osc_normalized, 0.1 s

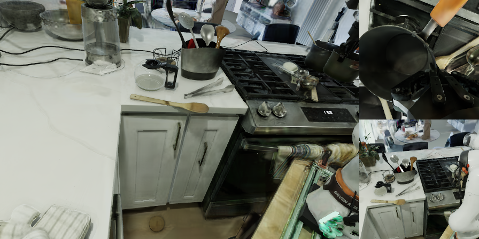R 219 -623 167, -3 -8 -100, 36 93 -9, 4. Camera 215 635 445, 44 -64 -63, -74 -66 15

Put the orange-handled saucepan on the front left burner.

[-0.001, 0.000, 0.002, 0.000, 0.000, 0.000, 1.00]
